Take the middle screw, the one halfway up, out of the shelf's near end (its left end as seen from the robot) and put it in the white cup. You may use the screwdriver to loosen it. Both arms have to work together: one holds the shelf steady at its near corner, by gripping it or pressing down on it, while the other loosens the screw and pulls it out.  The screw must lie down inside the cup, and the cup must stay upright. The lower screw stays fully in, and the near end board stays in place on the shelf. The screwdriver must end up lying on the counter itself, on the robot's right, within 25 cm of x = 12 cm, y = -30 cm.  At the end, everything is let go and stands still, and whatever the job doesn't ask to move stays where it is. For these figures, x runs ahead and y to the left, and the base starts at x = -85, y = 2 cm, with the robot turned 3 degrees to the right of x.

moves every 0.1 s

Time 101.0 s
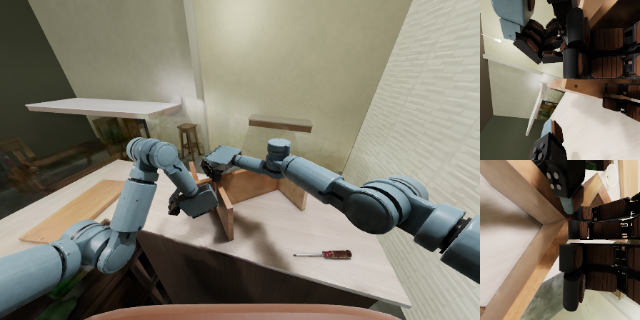C530 R472591379498600500553501415000e558547299 L452597364455493589552579533094e428583301 E500530

R501503500
R500502499
R500502500
R501503500
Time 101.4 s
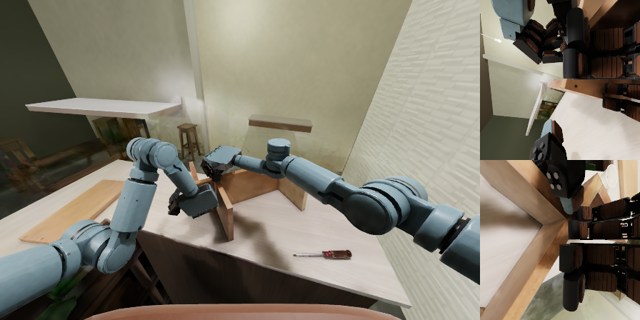C530 R472591379498600500553501415000e558547299 L452597364455493589552579533094e428583301 E500530

R501503500
R501502499
R501502499 L500500500500499500500
R500503500 L500500501500498500500
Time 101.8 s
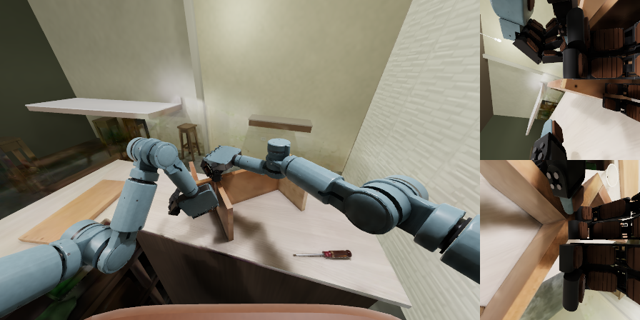C530 R472591379498600501553501415000e558547299 L452597364454493589552579533094e428583301 E500530

R500503499 L501499500501498501500
R501502499 L501499498503498501500
R501502500
R501503500 L500500499502500501506
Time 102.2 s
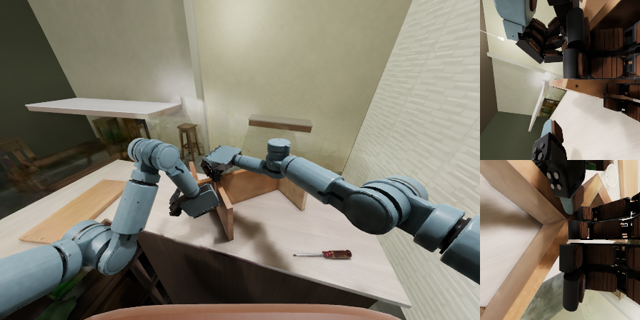C530 R472591379498600501553501415000e558547299 L452596364452490587550578537096e429583300 E500530

R500503499 L500499499503499501507
R500502499
R501502499 L500500499
R501503500 L500499499501499501500
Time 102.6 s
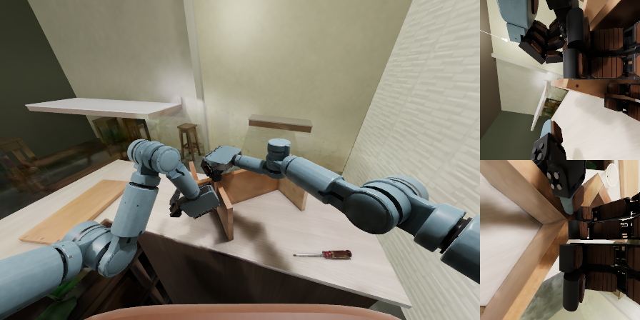C530 R472591379498600501553502415000e558547299 L452596363451487586549578539098e429584300 E500530

R500503500 L500499500502499501507
R500502499 L500499500501499500507
R500509497 L500499500501499500506
R500503499 L500499499501499501505
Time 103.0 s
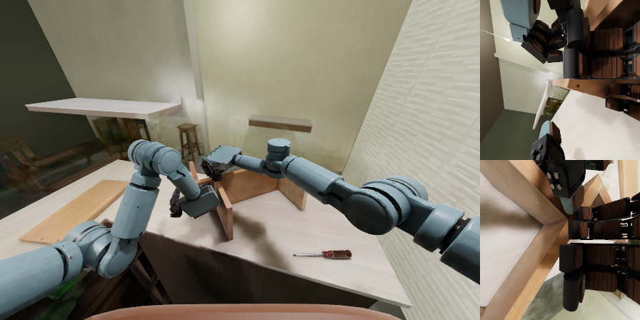C530 R472591380498600500553501415000e558547299 L452596363450485585548578541103e429584299 E500530

R501503499
R501502499
R501502500
R500503500
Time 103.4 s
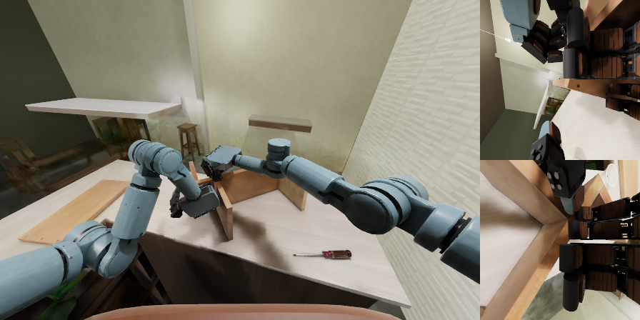C530 R472591380498600500553501415000e558547299 L452595363450485585547578542103e429584299 E500530

R500503499
R501502499
R501502500
R500503500
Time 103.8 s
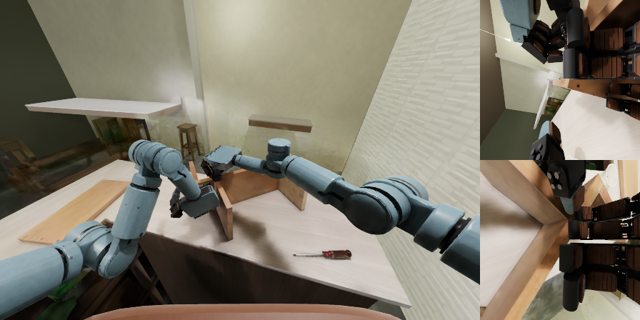C530 R472591380498600500553501415000e558547299 L452595363450485585547578542104e429584299 E500530

R500503499
R501502499
R501502499
R501503500
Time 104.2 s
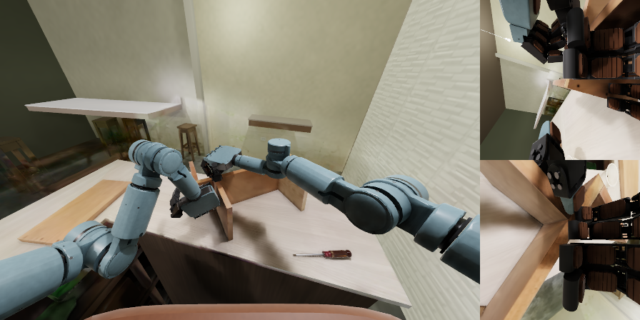C530 R472591379498600501553501415000e558547299 L452595363450485585547578542104e429584299 E500530

R501503500
R500502500
R500502499
R501503499
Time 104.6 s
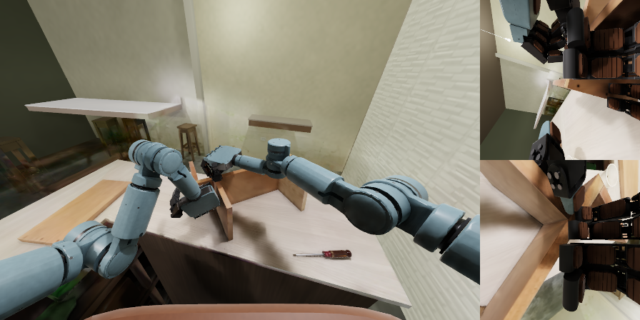C530 R472591380498600501553502415000e558547299 L452595363450485585547578542104e429584299 E500530

R501502499
R501502500
R500503500
R500503499
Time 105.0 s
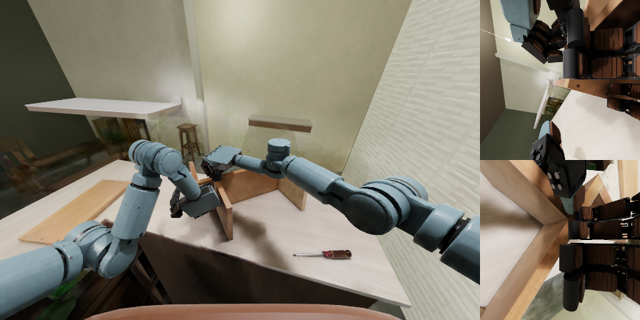C530 R472591380498600501553501415000e558547299 L452595363450485585547578542104e429584299 E500530

R501502499
R501502500
R501503500
R501503499
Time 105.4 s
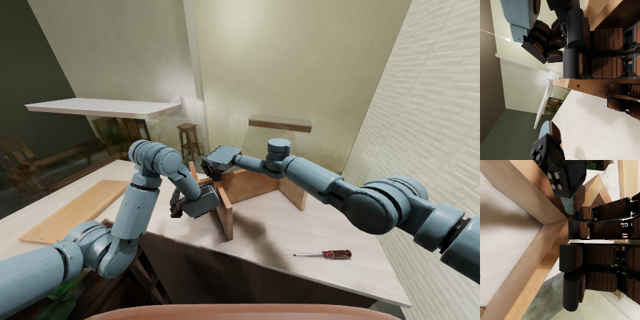C530 R472591379498600501553502415000e558547299 L452595363450485585547578542104e429584299 E500530

R501502499
R500502500
R500503500
R501503499
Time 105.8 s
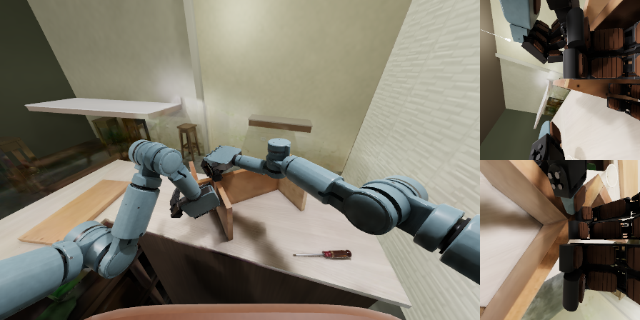C530 R472591379498600501553501415000e558547299 L452595363450485585547578542104e429584299 E500530

R501502499
R501503500
R500503500
R500502500
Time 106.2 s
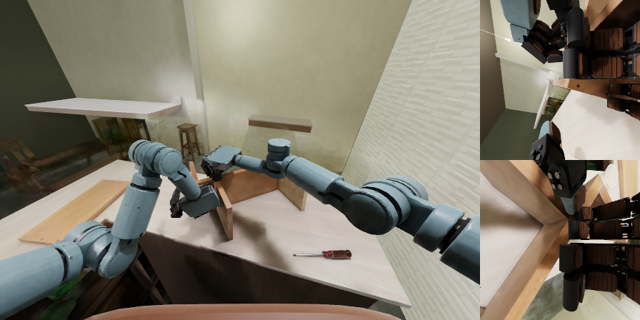C530 R472591379498600500553501415000e558547299 L452595363450485585547578542104e429584299 E500530

R501502499
R501503499
R501503499
R500502500
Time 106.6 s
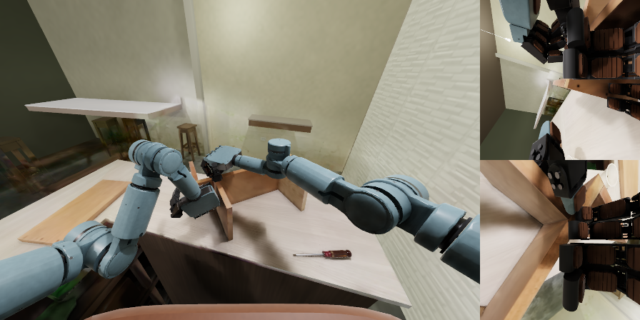C530 R472591379498600500553501415000e558546299 L452595363450485585547578542104e429584299 E500530

R500502500
R501503500
R501503499
R501502499
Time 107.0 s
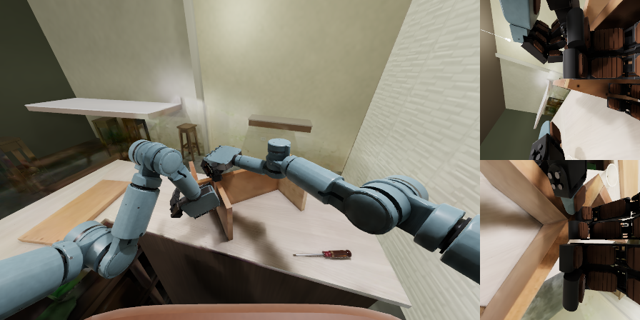C530 R472591379498600501553502415000e558547299 L452595363450485585547578542104e429584299 E500530

R501502500
R500503500
R500503499
R501502499
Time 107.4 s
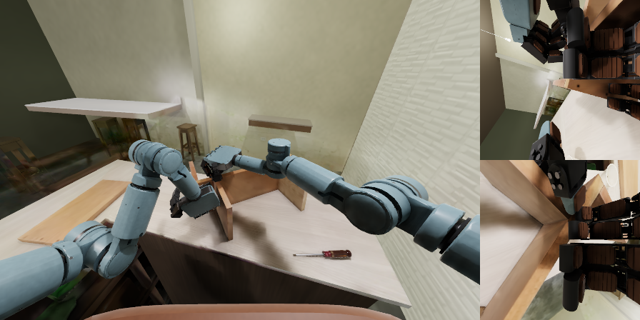C530 R472591379498600501553501415000e558547299 L452595363450485585547578542104e429584299 E500530

R501502500
R501503500
R501503499
R500502499
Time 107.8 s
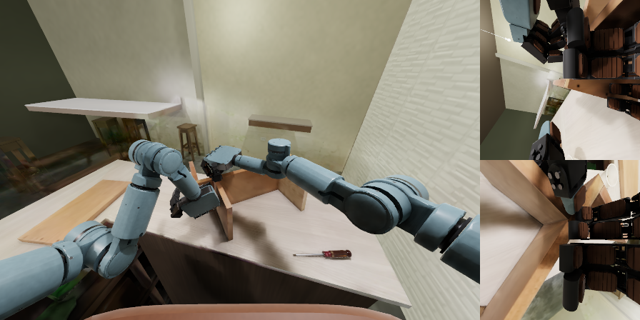C530 R472591379498600501553501415000e558547299 L452595363449485585547578542105e429584299 E500530

R500502500 L500500501
R501503500 L500500501500501499500
R501503499 L500501501
R501502499 L499501501499501500500
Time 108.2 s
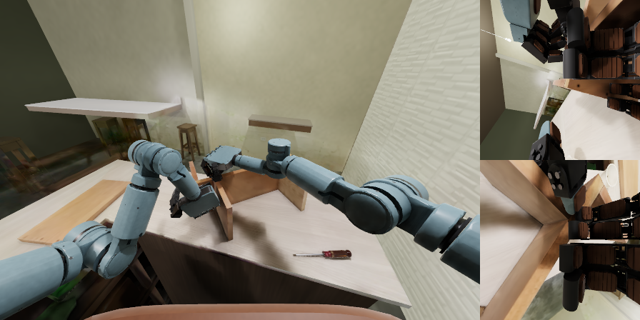C530 R472591379498600501553502415000e558547299 L451596363450485585548577542105e429585299 E500530

R500502500 L500501501499502500495
R500503500 L500501501499501499495
R501503500 L500501501498501499500
R501502499 L500501502
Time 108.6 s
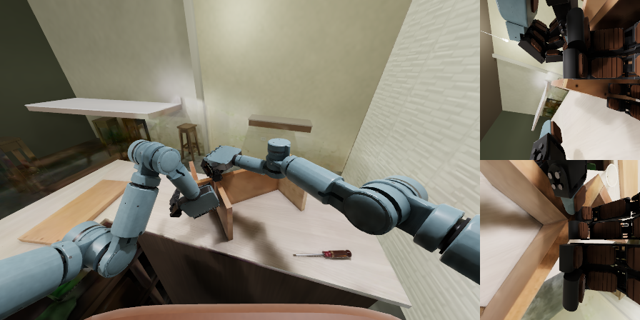C530 R472591379498600501553501415000e558547299 L451596364451487586549578539102e428584300 E500530

R501502499 L500501502498501499500
R500503500 L500502501497501499496
R500503500 L500502502498501499495
R501502499 L500501502498502499500
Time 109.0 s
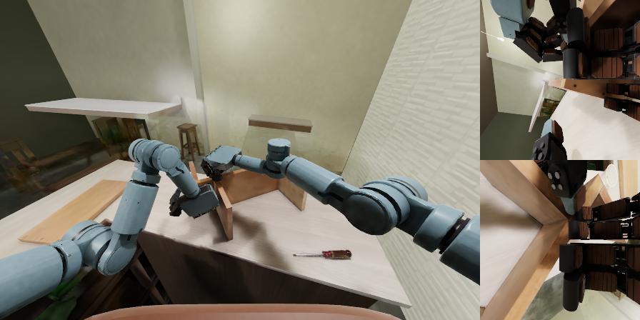C530 R472591379498600501553501415000e558547299 L451597364453491588550579535095e428583300 E500530

R501502499 L500501502497502499500
R501503499 L500502502497501498500
R501503500 L500501501498501498500
R500502500
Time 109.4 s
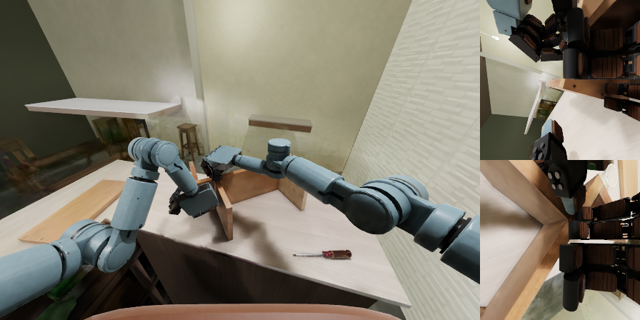C530 R472591379498600500553501415000e558547299 L451598365454495589552579532095e428582301 E500530

R500502499
R501503499
R501502500
R500502500
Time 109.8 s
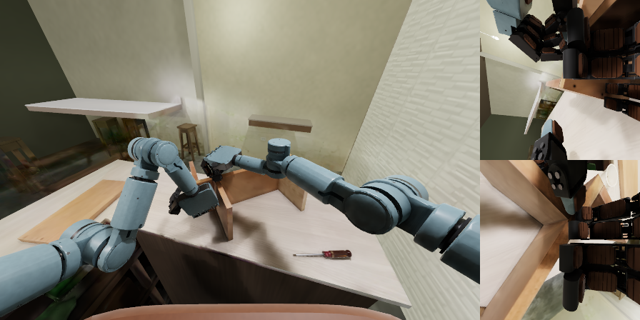C530 R472591379498600500553501415000e558547299 L451598365454495589552579532095e428582301 E500530

R500503500
R501503499
R501502499
R501502499
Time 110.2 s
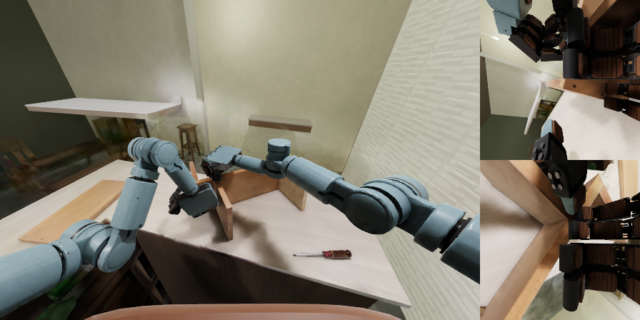C530 R472591379498600501553501415000e558547299 L451598365454495589552579532095e428582301 E500530

R501503500
R500503500
R500502499
R501502500
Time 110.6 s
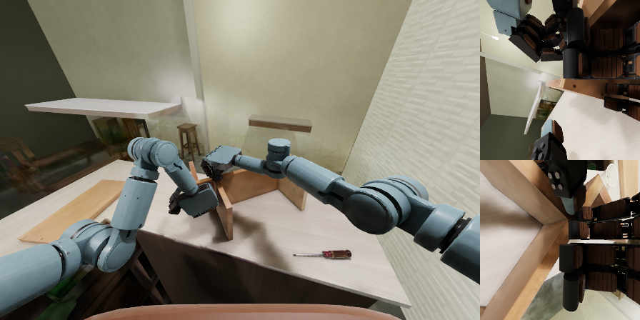C530 R472591379498600500553501415000e558547299 L451598365454495589552579532095e428582301 E500530

R501503500
R501502500
R501502499
R501503499
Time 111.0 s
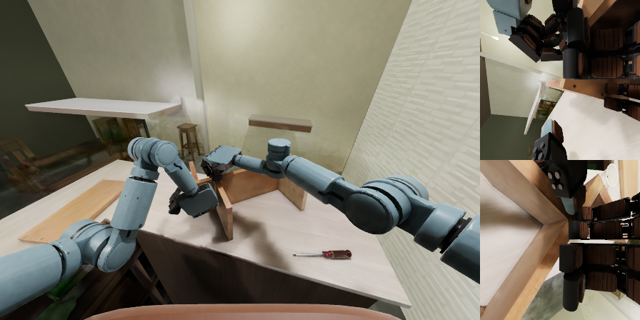C530 R472591379498600501553502415000e558547299 L451598365454495589552579532095e428582301 E500530

R501503500
R500502500
R500502499
R501503499
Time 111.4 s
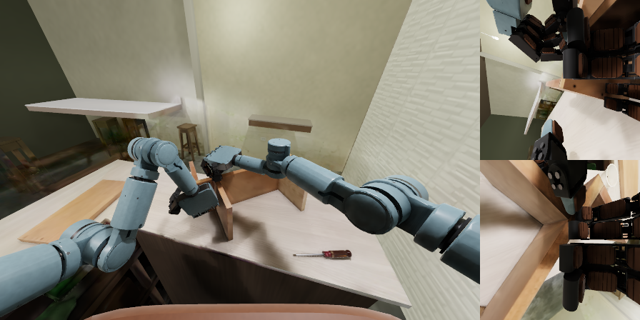C530 R472591379498600501553501415000e558547299 L451598365454495589553579532095e428582301 E500530

R501503500
R501502500
R500502500
R500503499
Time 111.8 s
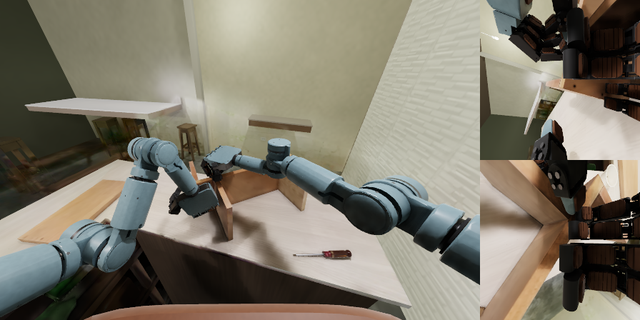C530 R472591379498600500553501415000e558547299 L451598365454495589553579532095e428582301 E500530

R501503499
R501502500
R501502500
R501503500
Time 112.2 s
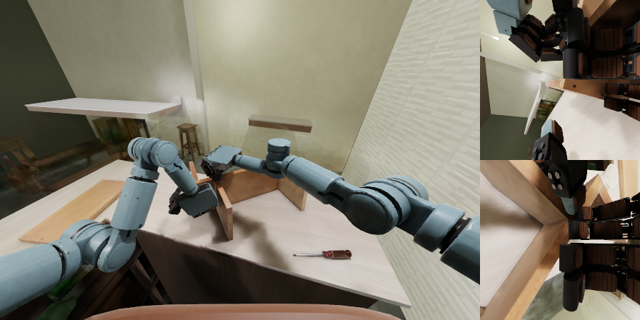C530 R472591379498600500553501415000e558547299 L451598365454495589553579532095e428582301 E500530

R500503499
R500502499 L499499500
R501502500 L499498500
R501503500 L499498500
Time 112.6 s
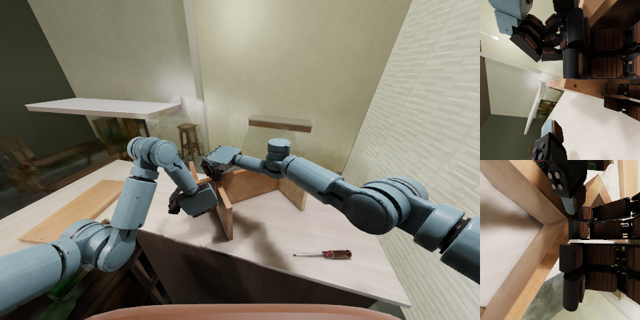C530 R472591379498600500553501415000e558547299 L451597365454495589552579532095e428582301 E500530

R501503499 L498497500
R500502499 L499498500
R500502500
R501503500
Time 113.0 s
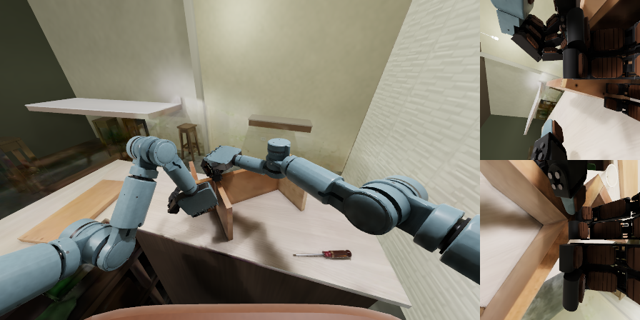C530 R472591379498600500553501415000e558547299 L451597365454495589552579531095e428582301 E500530

R501503500
R501502499
R501502499
R500503499
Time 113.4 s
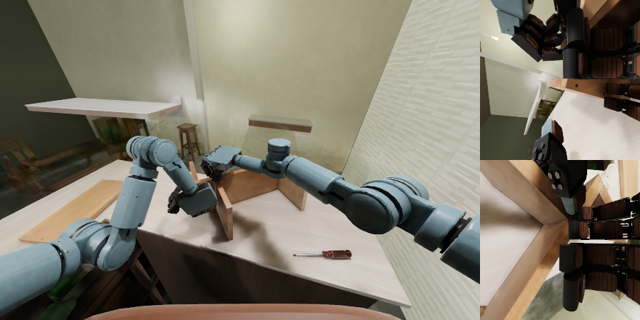C530 R472591379498600501553501415000e558546299 L451597365454495589552579531095e428582301 E500530

R500503500
R501502500
R501502499
R501503499
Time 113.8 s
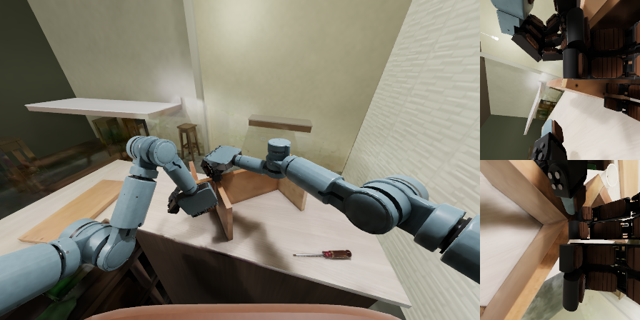C530 R472591379498600501553502415000e558547299 L451597365454495589552579531095e428582301 E500530

R501503500
R500502500
R500502499
R501503499
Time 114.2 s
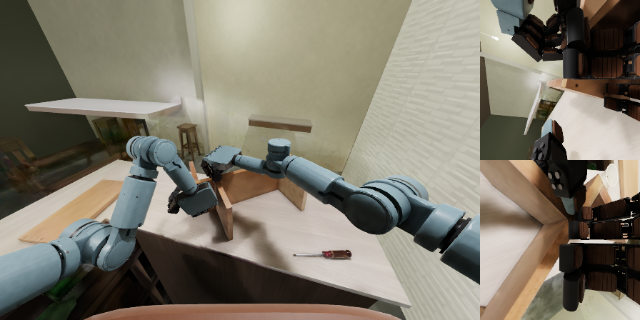C530 R472591379498600501553501415000e558547299 L451597365454495589552579531095e428582301 E500530

R501503500
R501502500
R501502500
R500503500
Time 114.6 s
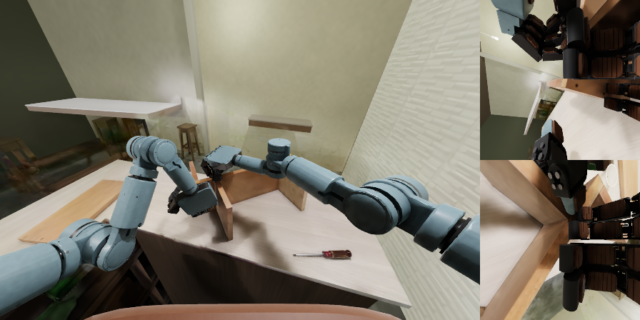C530 R472591379498600500553501415000e558547299 L451597365454495589552579531095e428582301 E500530

R500503499 L501500500
R501503499
R501502499 L502499501
R501502500 L502500501
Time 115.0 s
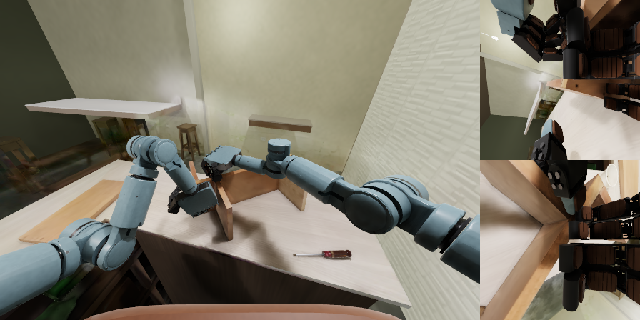C530 R472591379498600500553501415000e558547299 L451597365454495589552579531095e428581301 E500530

R501503500
R501503500
R500502499
R500502499
R501503500
R501503500
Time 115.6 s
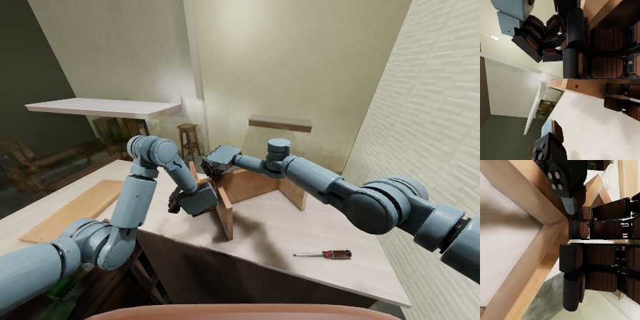C530 R472591379498600500553501415000e558547299 L451597365454495589552579531095e428581301 E500530

R501502499
R501502500
R500502500
R500503499
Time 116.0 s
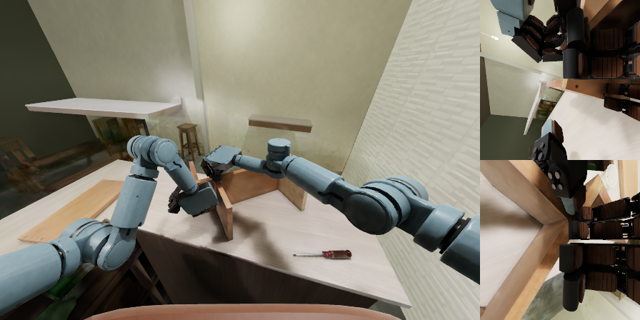C530 R472591379498600500553501415000e558547299 L451597365454495589552579531095e428581301 E500530

R501503500
R501502500
R501502499
R501503499
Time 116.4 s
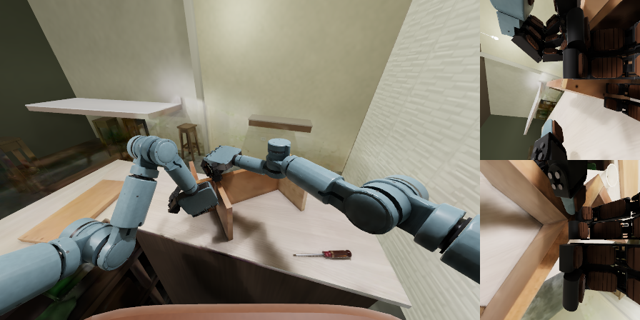C530 R472591379498600501553501415000e558547299 L451597365454495589552579531095e428581301 E500530

R500503500
R501502500
R501502500
R501503499
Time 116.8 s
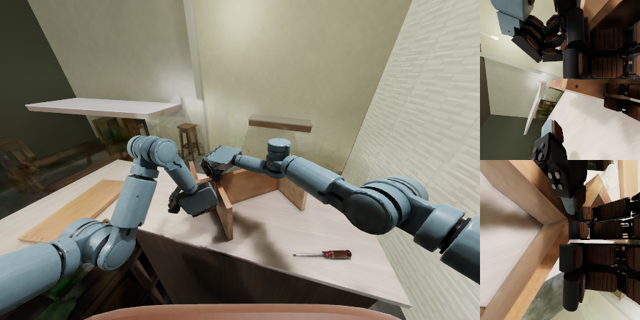C530 R472591379498600501553501415000e558547299 L451597365454495589552579531095e428581301 E500530

R501503499
R500502500
R500502500
R501503500
